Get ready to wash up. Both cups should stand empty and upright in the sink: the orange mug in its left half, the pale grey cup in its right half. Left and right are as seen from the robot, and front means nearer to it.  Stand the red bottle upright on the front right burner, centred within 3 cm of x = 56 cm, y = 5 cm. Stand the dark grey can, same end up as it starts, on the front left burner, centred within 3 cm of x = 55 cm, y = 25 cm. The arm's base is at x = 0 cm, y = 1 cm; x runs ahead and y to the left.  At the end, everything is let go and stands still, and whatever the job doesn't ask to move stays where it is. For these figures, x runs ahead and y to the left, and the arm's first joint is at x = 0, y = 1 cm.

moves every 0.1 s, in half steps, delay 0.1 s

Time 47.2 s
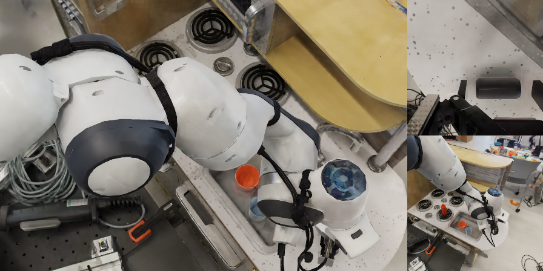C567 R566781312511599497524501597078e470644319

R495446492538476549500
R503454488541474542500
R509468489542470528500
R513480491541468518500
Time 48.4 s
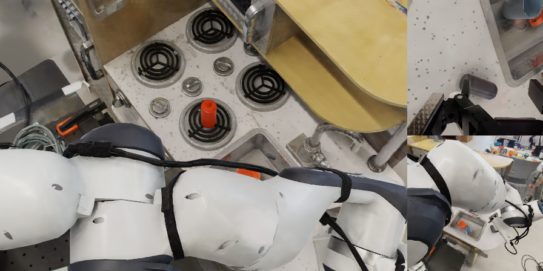C567 R565773312478588542475454585072e475653290

R506474497533460447500
R502470496529460444500
R498468498525458440500
R496468498521456438500
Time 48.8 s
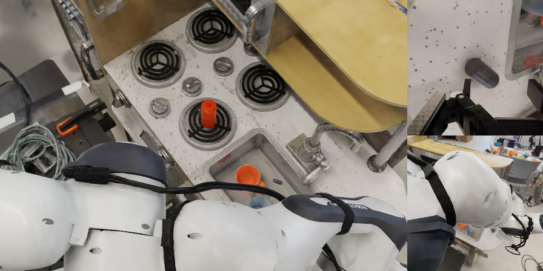C567 R568774311489585552450450571070e475651284

R494470499518454433495
R492472499514452431495
R490476501510450429495
R490476503506448426500
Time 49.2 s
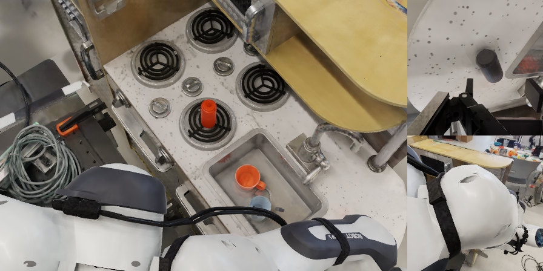C567 R569775310505579561418469548065e474649275

R490480503503458438500
R492486505500468452500
R494484505499480470500
R497482508498490482500
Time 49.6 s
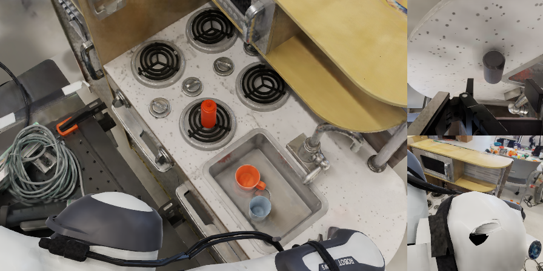C567 R568777309514575565404493528064e472649268

R501476510499496488500
R501474508499498492500
R501474506499498494500
R500476504499500494500
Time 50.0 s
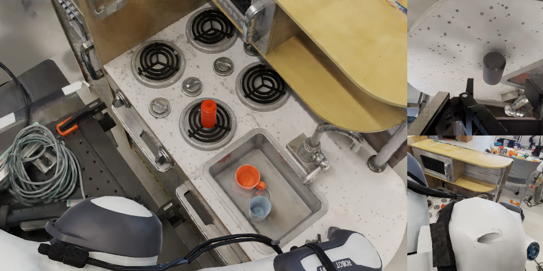C567 R568777310515574565403497525064e472649267

R496478504
R490480501
R488486501
R490490501
